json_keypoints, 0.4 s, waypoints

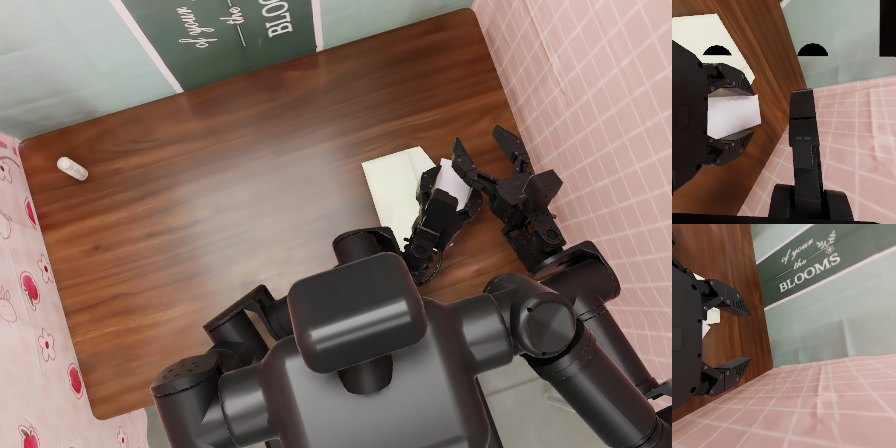R 319 -338 134, 94 10 -33, 3 -97 -22, 81. L 266 -299 37, 59 -58 -56, -70 -71 0, 72. Camera 71 20 1353, 14 -5 -99, -31 -95 0
{"right": {"points": [206.4, -350.5, 174.4, 317.5, -288.9, 145.6, 320.2, -387.7, 122.9]}, "left": {"points": [195.5, -230.0, 104.5, 234.2, -332.1, 36.8, 298.4, -266.6, 36.8]}}

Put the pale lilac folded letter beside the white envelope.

{"right": {"points": [206.2, -351.0, 174.0, 317.3, -289.8, 145.0, 319.9, -387.8, 122.6]}, "left": {"points": [197.8, -231.1, 108.3, 239.1, -332.7, 42.6, 300.4, -269.1, 42.1]}}
